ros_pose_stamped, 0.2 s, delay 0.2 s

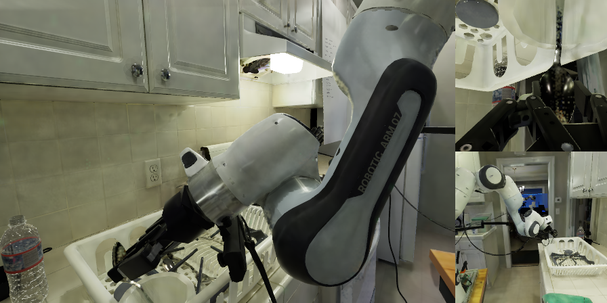R 691 326 160, 72 34 -61, -42 91 0, 40. Camera 397 534 385, 44 -88 -15, -89 -45 -3
pose: {position: {x: 0.6908, y: 0.3257, z: 0.1599}, orientation: {x: -0.194, y: 0.876, z: 0.096, w: 0.431}}
gripper: {position: 0.0402}

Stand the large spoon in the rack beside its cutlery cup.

pose: {position: {x: 0.6910, y: 0.3252, z: 0.1599}, orientation: {x: -0.195, y: 0.876, z: 0.097, w: 0.431}}
gripper: {position: 0.0619}
